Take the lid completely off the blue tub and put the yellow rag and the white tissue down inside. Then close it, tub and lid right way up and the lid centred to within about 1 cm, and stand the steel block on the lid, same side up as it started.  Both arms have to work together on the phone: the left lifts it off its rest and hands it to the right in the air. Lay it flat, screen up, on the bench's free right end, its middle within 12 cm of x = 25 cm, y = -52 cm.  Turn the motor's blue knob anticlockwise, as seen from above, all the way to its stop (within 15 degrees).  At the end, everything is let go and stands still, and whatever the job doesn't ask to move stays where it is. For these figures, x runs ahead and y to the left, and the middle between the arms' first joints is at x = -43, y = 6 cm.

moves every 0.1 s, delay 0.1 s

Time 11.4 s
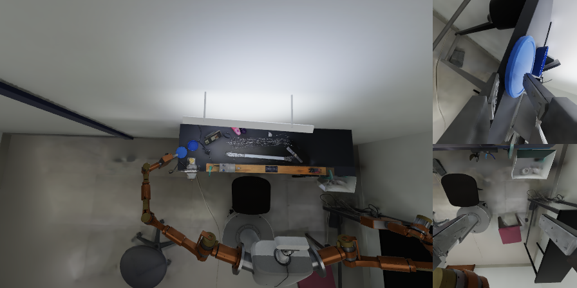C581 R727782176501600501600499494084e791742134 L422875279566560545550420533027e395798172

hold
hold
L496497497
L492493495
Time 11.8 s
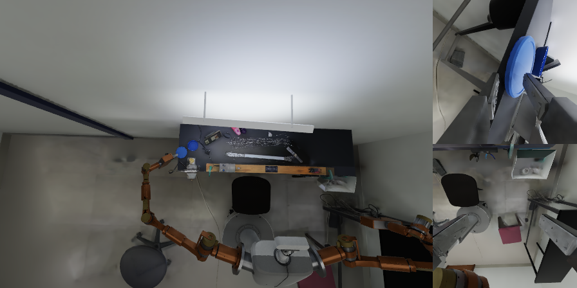C581 R727782176501600501600499494084e791742134 L422875279566560545550420533027e394798171

L495484498497502506500
L500476501495503513500
L511466509492506520500
L516462513489509526500
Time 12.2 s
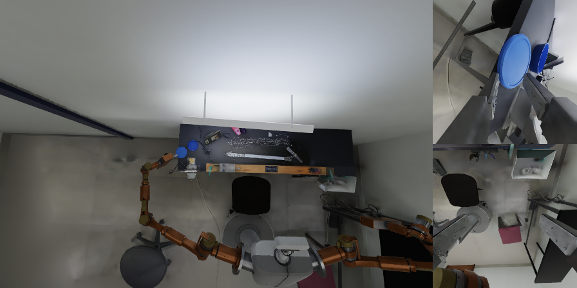C581 R727782176501600501600499494084e791742134 L421868277558572538561430537026e394794172

L525461514489512526505
L528466509489514524505
L535474501487518520511
L540479495485519518510
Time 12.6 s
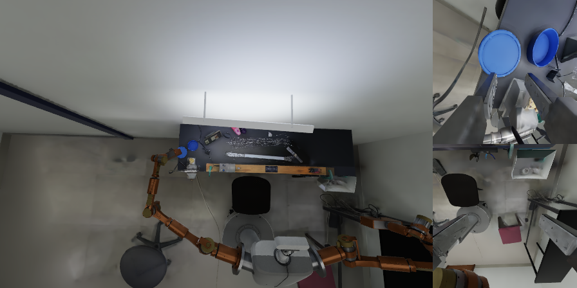C581 R727782176501600501600499494084e791742134 L430856279532594514588465533034e401794185

L545485489484521515515
L546489485483523514512
L542491485484521512512
L538492487486518510509
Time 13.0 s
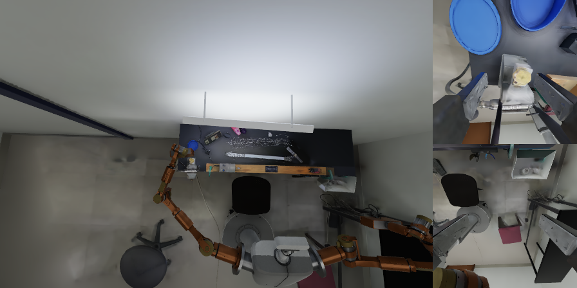C581 R727782176501600501600499494084e791742134 L448850273509598484599492509056e415795205

L520495493493510506500
L506498499498503501500
hold
hold
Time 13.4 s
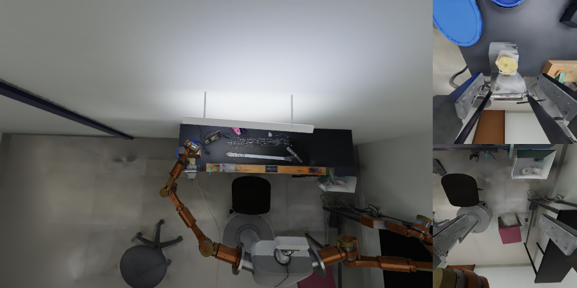C581 R727782176501600501600499494084e791742134 L455849270499597474600500497062e423795213

hold
hold
L500514497
L499528493
L499530492
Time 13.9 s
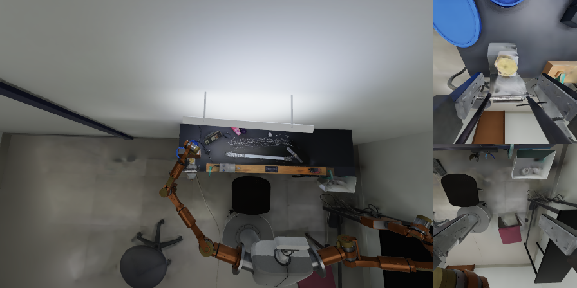C581 R727782176501600501600499494084e791742134 L456852270500597475600499496062e423796213

L499525493
L500518495
L500513496
L500507498500500501474
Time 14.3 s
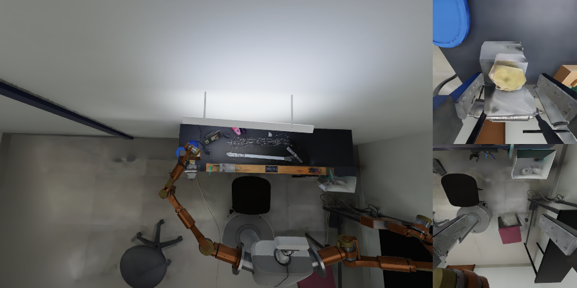C581 R727782176501600501600499494084e791742134 L455861267500597474600499496062e421799210

L499503499500499501474
L500501500500500500490
hold
hold
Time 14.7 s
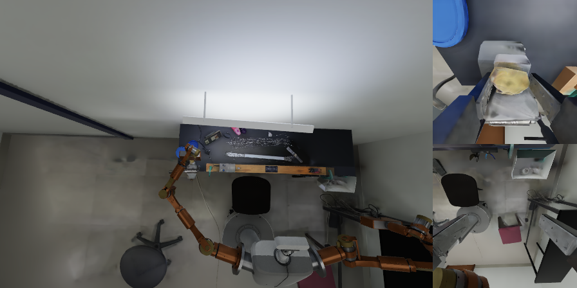C581 R727782176501600501600499494084e791742134 L455863267499597474600500497039e420799210

hold
L500495500500500500507
L500491500
L499488511503500500500
L499487521506500500500
L499494542511500500500
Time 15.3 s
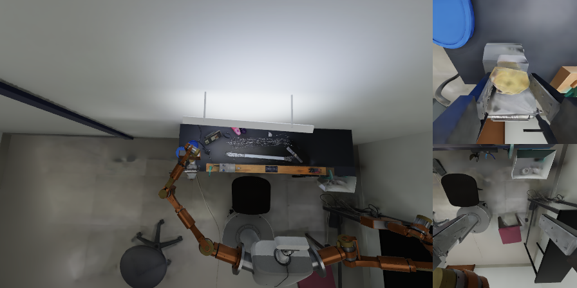C581 R727782176501600501600499494084e791742134 L454860269499597477600500497039e421799211

L499501559515500500500
L499503558515500500500
L499503551513500500500
L499502528507500500500
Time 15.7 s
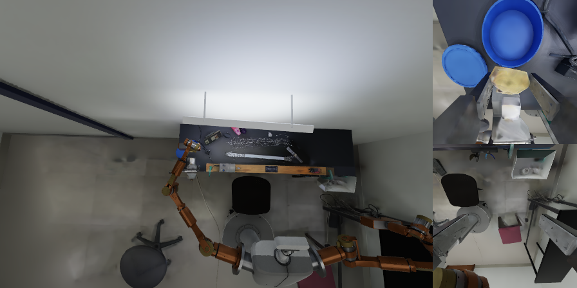C581 R727782176501600501600499494084e791742134 L454859291500600497600500497038e426798215

L501500507
hold
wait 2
L501513498
L502526497
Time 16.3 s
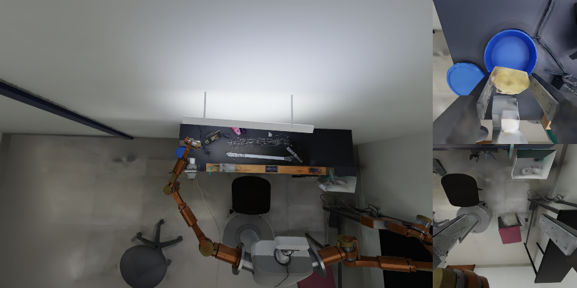C581 R727782176501600501600499494084e791742134 L455860296500600501600500497038e428798216

L501526496
L500520498
L500511499500500500514
L500504499500500500507
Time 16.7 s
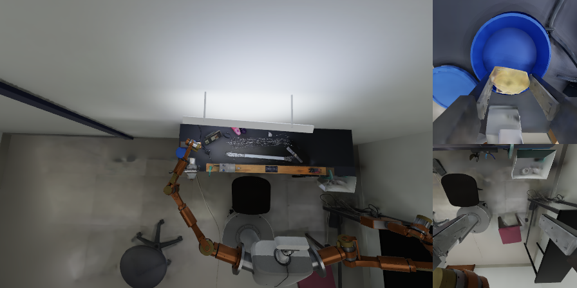C581 R727782176501600501600499494084e791742134 L455869295500600501600500497043e427801215

hold
hold
hold
hold
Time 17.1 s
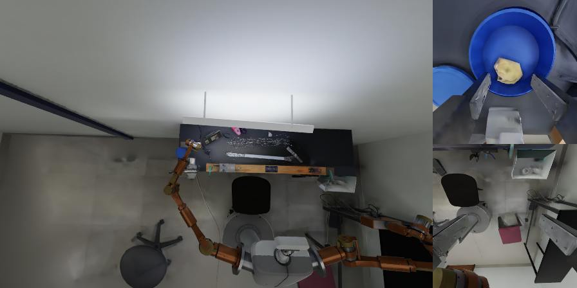C581 R727782176501600501600499494084e791742134 L455870295500600501600500497046e427801215

L501483501500500499500
L502466501501501498500
L508471506507508489500
L512483509512513481500
L513491509513515478505
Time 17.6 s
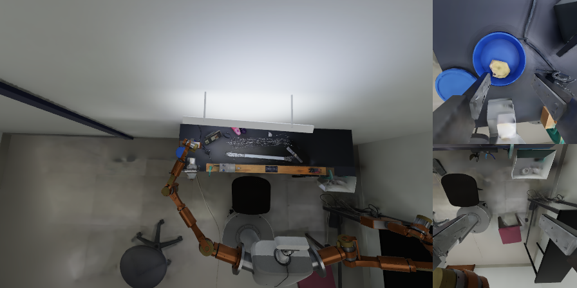C581 R727782176501600501600499494084e791742134 L458860297512599507599489488046e424799213

L514496509514516477505
L514496509514516476504
L513496509514516476500
L515496510514516476500
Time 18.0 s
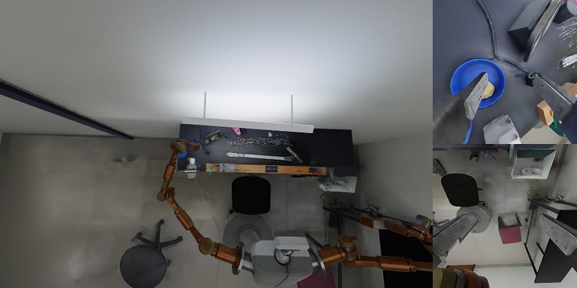C581 R727782176501600501600499494084e791742134 L465857300548586518583462459052e417804206

L515497509513515476500
L515497508512514478505
L514497507511513481505
L509498504505507490500
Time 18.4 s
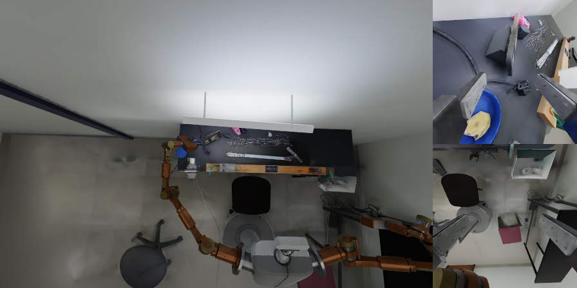C581 R727782176501600501600499494084e791742134 L470855304577561518555449434057e421810207

L504500501500501497500
hold
hold
hold
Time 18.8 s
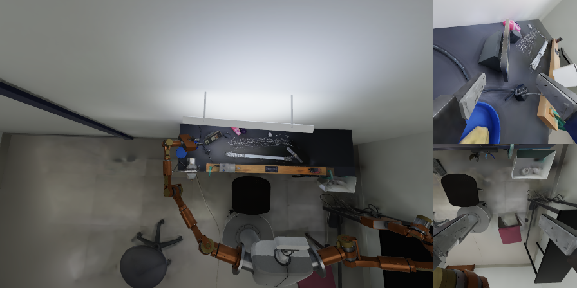C581 R727782176501600501600499494084e791742134 L472855305582556516549447431057e426812211

hold
L510509505
L519519510
L522518508500501500492
L521514504500501500492
L517510502501500500494
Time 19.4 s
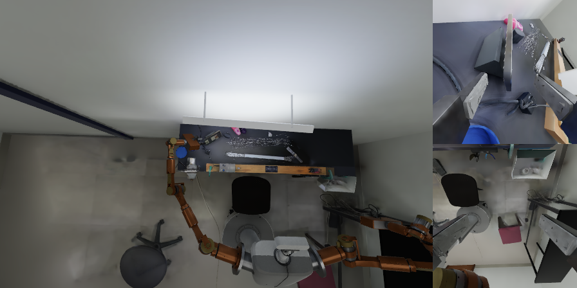C581 R727782176501600501600499494084e791742134 L479860307582555515549447431052e430814213

L514508501
L507505501500500500460
L503502500500500500460
L501500500500500500472
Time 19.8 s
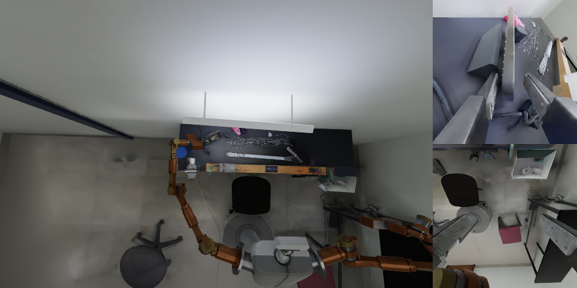C581 R727782176501600501600499494084e791742134 L483863308582555516549447431020e431816213

L500500501500500500489
L500501500500500500490
L500501500500500500490
L500500500500500500490
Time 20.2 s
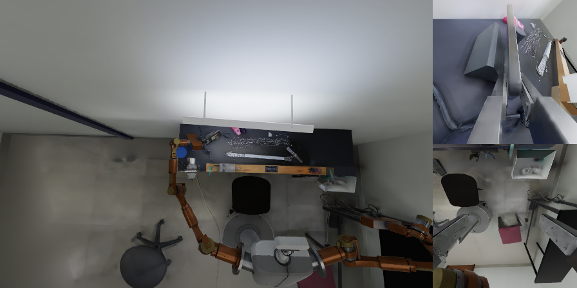C581 R727782176501600501600499494084e791741135 L484862308582555516549447431011e431816213

R490504509500500503500 L499497500
R480508519501501505500 L499495501
R467514532501502508500 L499490502
R456518542501502511500 L499487502
R453520545501503512500 L499483502
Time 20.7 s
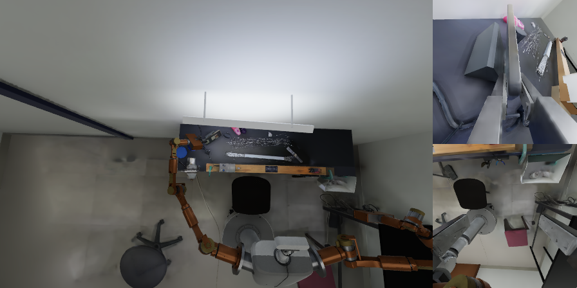C581 R716786187491600503599509493084e789738140 L483861308581556516550447431011e431815213

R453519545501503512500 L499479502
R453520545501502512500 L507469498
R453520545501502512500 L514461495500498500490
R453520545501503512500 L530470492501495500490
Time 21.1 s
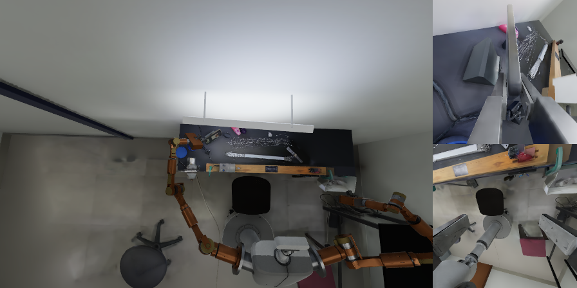C581 R696794207473596507595528490084e783731153 L485851307581556516550447432011e428812212

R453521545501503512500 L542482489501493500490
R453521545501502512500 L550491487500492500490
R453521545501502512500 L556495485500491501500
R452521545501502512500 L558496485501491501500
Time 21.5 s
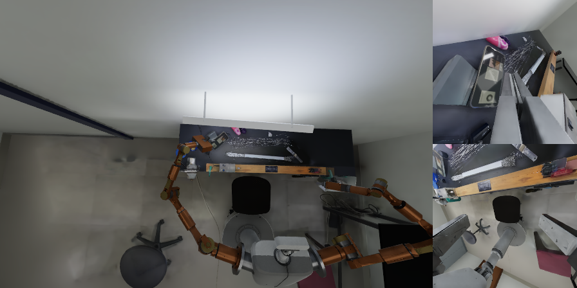C581 R677801228456589511588545487084e775728168 L504842303579555526557447438000e421812206

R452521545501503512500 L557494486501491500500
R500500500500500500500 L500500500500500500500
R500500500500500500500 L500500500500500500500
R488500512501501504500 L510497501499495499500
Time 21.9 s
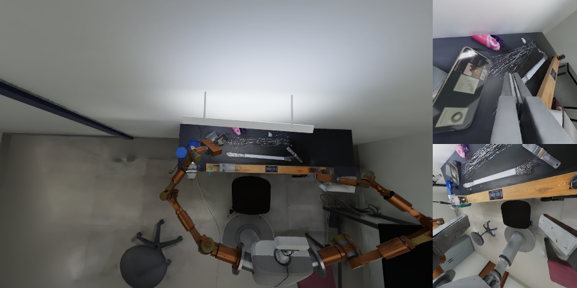C581 R666805238448584514583554487084e770728179 L516842300576556532563448442000e419811205

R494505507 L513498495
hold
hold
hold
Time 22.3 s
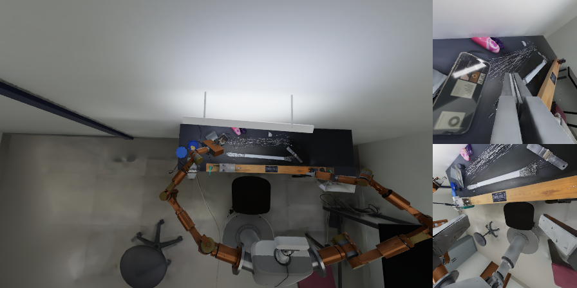C581 R664807241447583514582555486084e769729181 L519842299576556533563447444000e419811205

L494504499503501504514
L487509498507502508514
L477517496512504514535
L471524494515505519529
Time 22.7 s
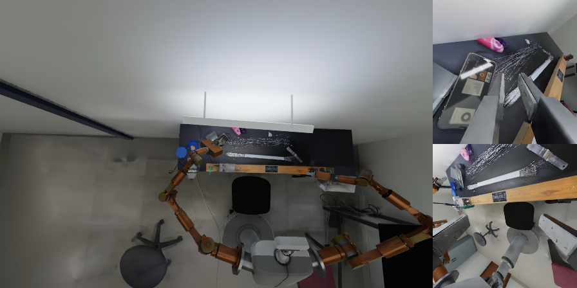C581 R664807241447583514582555486084e769729181 L515844299572559536566457438023e417810203

L469525494515505520539
L469524494515506520527
L479523498512504515522
L490523502508503510513
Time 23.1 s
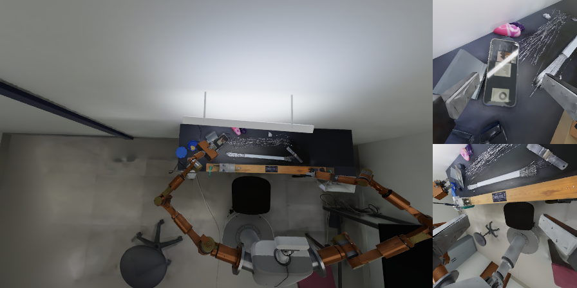C581 R664807241447583514582555486084e769729181 L503854298557568546568492427076e411807197

L500519506504501505500
L508515508
L506508505
L502503501
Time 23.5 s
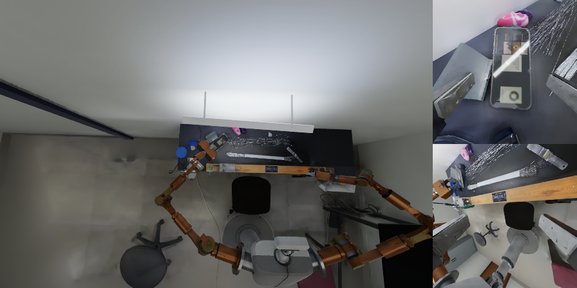C581 R664807241447583514582555486084e769729181 L503861300554569549567501426084e412809197

hold
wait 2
L502502502
L504505503500501500500
L507510506
